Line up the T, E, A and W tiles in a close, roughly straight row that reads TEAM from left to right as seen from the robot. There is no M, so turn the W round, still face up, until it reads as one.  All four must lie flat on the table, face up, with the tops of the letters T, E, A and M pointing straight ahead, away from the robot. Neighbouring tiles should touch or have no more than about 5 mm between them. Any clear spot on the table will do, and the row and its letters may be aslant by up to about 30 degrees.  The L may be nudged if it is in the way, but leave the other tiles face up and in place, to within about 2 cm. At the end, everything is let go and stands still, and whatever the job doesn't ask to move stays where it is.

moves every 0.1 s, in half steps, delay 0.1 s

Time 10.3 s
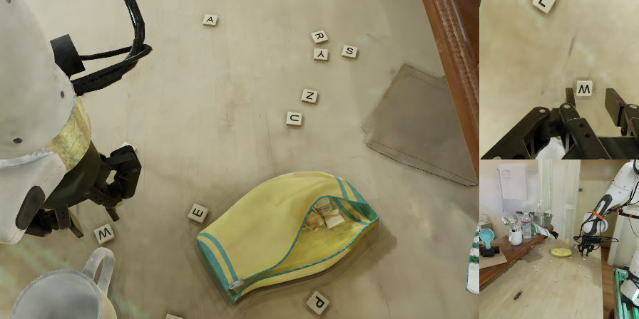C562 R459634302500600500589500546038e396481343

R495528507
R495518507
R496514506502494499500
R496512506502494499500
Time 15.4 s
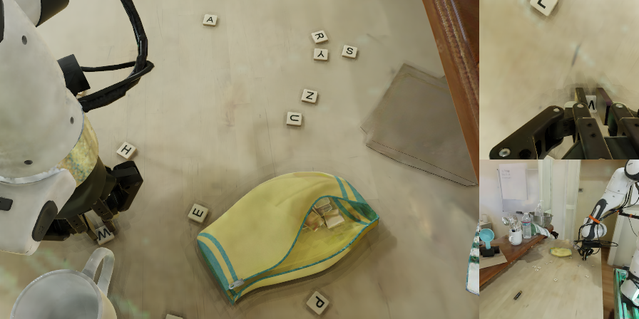C562 R459640302500600500588500548017e402483341

R498470501
R501466506501512502490
R503466512501524502490
R509472518503536501490
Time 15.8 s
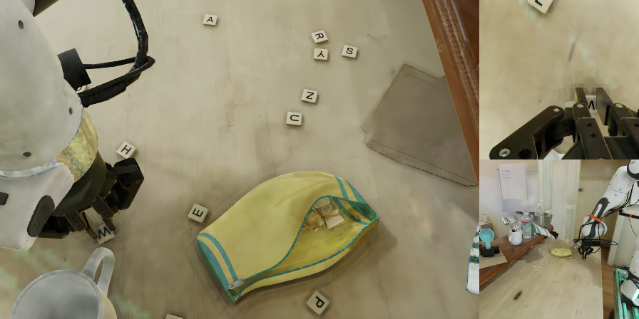C562 R460636302501600499591500541017e399482342

R513478523503544501490
R515486526504550503490
R518492527504552503490
R521496525502552504490
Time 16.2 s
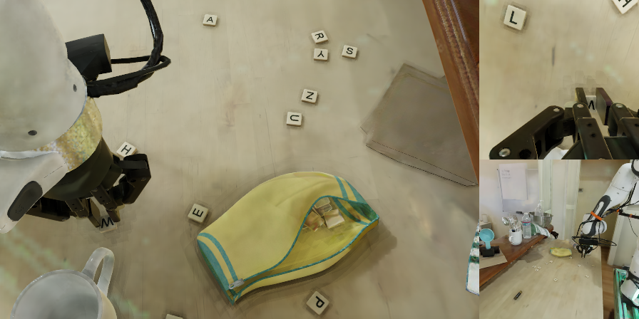C562 R462634305501600499599499517017e397481344

R523498524502552504490
R525498524502552504490
R529500524504554503490
R531500523504554503490
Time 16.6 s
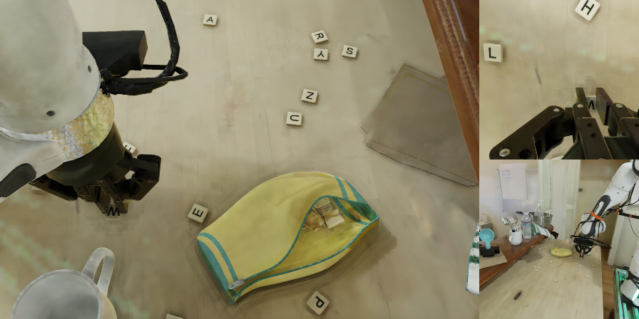C562 R465633307501600499600499493017e397481344

R531502523504554503490
R531504523504554503490
R532506525504554505490
R532508525504554505490
